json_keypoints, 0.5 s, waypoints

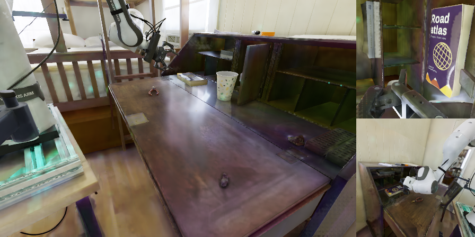R 669 91 115, 84 -32 -43, -43 8 -90, 76. Camera 50 -672 282, 57 68 -47, 77 -64 1
{"arm": {"points": [567.3, 129.4, 167.2, 689.1, 87.2, 158.4, 648.0, 95.4, 72.2]}}

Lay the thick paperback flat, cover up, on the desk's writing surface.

{"arm": {"points": [567.3, 130.2, 165.5, 689.2, 88.1, 156.7, 647.8, 96.1, 70.4]}}
